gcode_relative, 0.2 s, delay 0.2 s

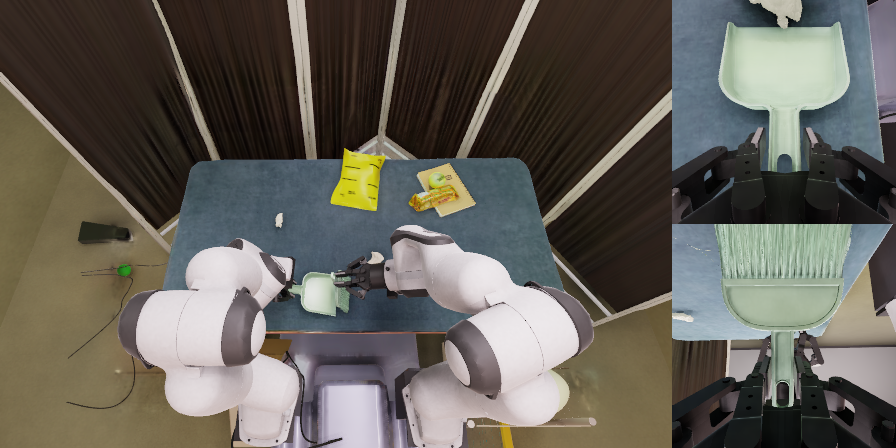R 299 36 159, 6 89 -45, -100 7 0, 20. L 297 200 62, 0 -35 -94, -100 3 -2, 35. Camera -91 31 1247, 47 2 -88, 3 -100 -1

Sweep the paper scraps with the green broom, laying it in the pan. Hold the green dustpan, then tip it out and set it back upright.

T1 G91 G1 X-0.7 Y1.3 Z1.4 A-0.3 B0.3 C0.1 S0.0
T2 G91 G1 X-0.8 Y-0.4 Z0.1 A0.0 B0.0 C0.0 S0.0
